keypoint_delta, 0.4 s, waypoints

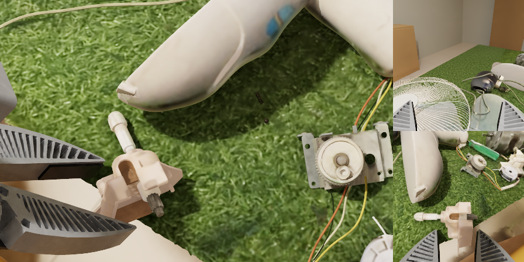R -80 770 234, 65 75 11, 41 -22 -89, 53. L -323 602 643, 94 34 1, 1 -1 -100, 119. Camera 796, -1 94 35, 100 1 0

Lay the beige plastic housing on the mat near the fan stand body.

R505498498514493472488506528
